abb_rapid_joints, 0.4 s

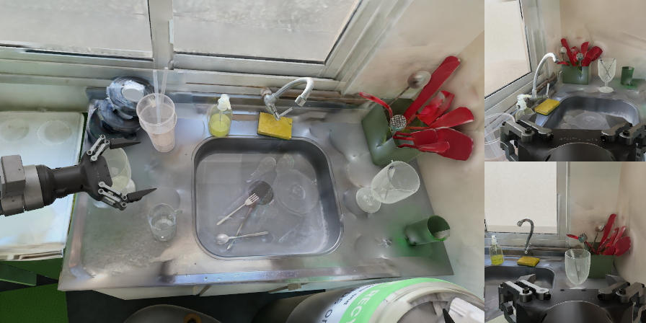R joints -122 53 120 120 65 -34 -55, 303 -453 273, 89 37 -27, 38 -92 1, 103. L joints 117 -26 -99 -131 -70 26 38, 384 208 243, 62 -73 -29, -77 -63 -8, 103. Camera 142 59 863, 45 -4 -89, 26 -95 18
T_ROB_R: MoveAbsJ [-122.1,53.2,120.3,119.8,65.2,-33.6,-54.6], vmax, fine, tool0;
T_ROB_R: g_MoveTo 103.2;
T_ROB_L: MoveAbsJ [116.8,-26.4,-98.6,-131.1,-70.3,26.1,38.4], vmax, fine, tool0;
T_ROB_L: g_MoveTo 102.9;

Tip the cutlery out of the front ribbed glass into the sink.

T_ROB_L: MoveAbsJ [125.8,-3.7,-101.1,-120.3,-74.1,20.4,28.5], vmax, fine, tool0;
T_ROB_L: g_MoveTo 103.2;
